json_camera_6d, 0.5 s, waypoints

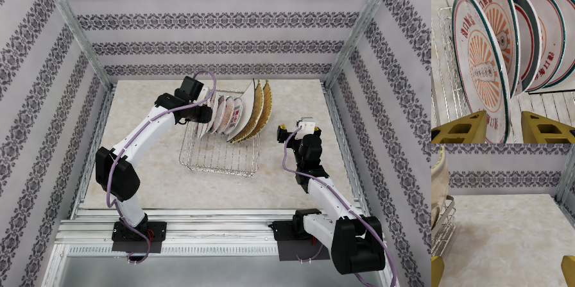R 313 -63 917, 8 -72 69, 100 4 -6, 93. L -45 -110 913, 34 0 94, 92 20 -34, 25. Camera 956, -1 -50 -87
{"right": {"position": [0.313, -0.063, 0.917], "rotation": [-0.016, -0.694, -0.720, 0.997, 0.045, -0.065], "gripper": 0.093}, "left": {"position": [-0.045, -0.110, 0.913], "rotation": [0.186, -0.980, -0.072, 0.921, 0.199, -0.336], "gripper": 0.025}}

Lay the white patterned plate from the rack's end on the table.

{"right": {"position": [0.313, -0.063, 0.916], "rotation": [-0.016, -0.693, -0.721, 0.997, 0.045, -0.065], "gripper": 0.093}, "left": {"position": [-0.043, -0.106, 0.933], "rotation": [0.191, -0.979, -0.065, 0.920, 0.202, -0.337], "gripper": 0.025}}
